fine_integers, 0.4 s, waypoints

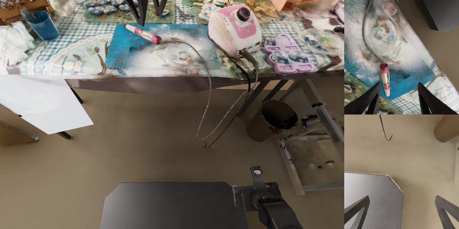R 267 -273 -334, 47 -8 -88, 9 -99 14, 99. L 569 65 113, 1 1 -100, -79 61 0, 56. Base. Camera 218 24 288, 50 -2 -86, -1 -100 2
26737,-27315,-33449,29323,1825,7236,9929,56934,6485,11262,-13801,28106,86,5623,0,0,0

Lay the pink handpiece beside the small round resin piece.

26736,-27310,-33450,29327,1821,7240,9994,56938,6495,11263,-13820,28099,89,5724,851,-143,0
